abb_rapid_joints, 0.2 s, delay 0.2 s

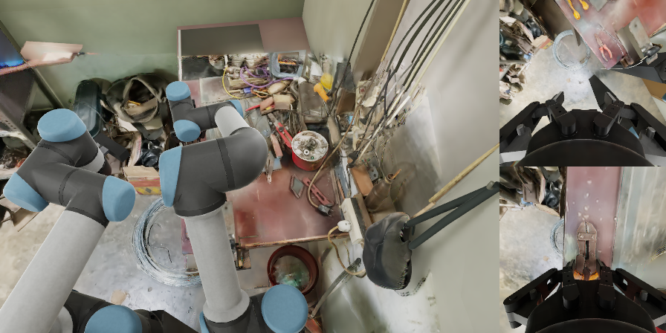R joints -171 -50 84 -124 -90 3, 670 29 27, 0 0 -100, 11 -99 0, 42. L joints -203 -116 117 -88 -91 18, 322 211 303, -4 0 -100, -66 -75 3, 85. Camera -108 -106 1098, 51 -6 -86, -12 -99 0
T_ROB_R: MoveAbsJ [-171.2,-49.5,83.8,-124.4,-90.2,2.8], vmax, fine, tool0;
T_ROB_R: g_MoveTo 42.5;
T_ROB_L: MoveAbsJ [-203.3,-116.0,116.6,-88.4,-91.0,18.1], vmax, fine, tool0;
T_ROB_L: g_MoveTo 84.9;

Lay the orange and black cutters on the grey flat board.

T_ROB_R: MoveAbsJ [-171.1,-49.3,84.1,-124.7,-90.2,2.8], vmax, fine, tool0;
T_ROB_R: g_MoveTo 2.3;
